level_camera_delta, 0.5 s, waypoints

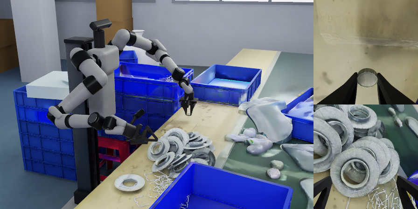R -28 673 1385, 84 51 19, 47 -49 -73, 89. L 190 766 1944, 1 100 -1, -95 2 31, 26. Camera 801, 0 34 94, 100 0 0

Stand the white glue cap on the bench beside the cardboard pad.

R522551499520507506500 L517524559501497501493
